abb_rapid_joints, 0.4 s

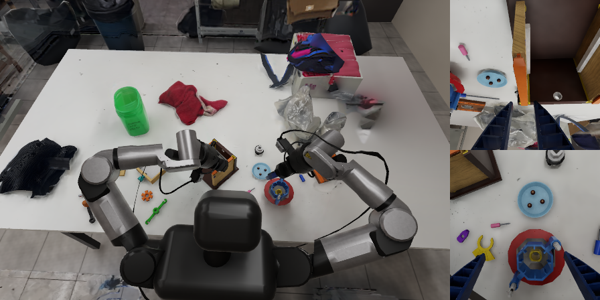R joints -111 -98 81 -114 59 -76 103, 353 -219 160, 22 30 -93, 50 -85 -16, 101. L joints 59 154 92 -114 -81 -54 53, 408 4 150, 39 -37 -85, 68 73 -1, 26. Camera -130 -32 1051, 55 3 -83, 5 -100 0
T_ROB_R: MoveAbsJ [-111.2,-98.4,80.5,-113.7,59.2,-75.7,103.4], vmax, fine, tool0;
T_ROB_R: g_MoveTo 100.6;
T_ROB_L: MoveAbsJ [59.0,154.4,92.3,-114.2,-81.2,-53.7,53.1], vmax, fine, tool0;
T_ROB_L: g_MoveTo 26.4;

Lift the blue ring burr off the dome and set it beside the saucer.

T_ROB_R: MoveAbsJ [-111.4,-99.5,81.1,-117.4,61.9,-76.4,105.0], vmax, fine, tool0;
T_ROB_R: g_MoveTo 101.9;
T_ROB_L: MoveAbsJ [58.9,154.4,92.3,-114.2,-81.1,-53.9,53.2], vmax, fine, tool0;
T_ROB_L: g_MoveTo 27.5;
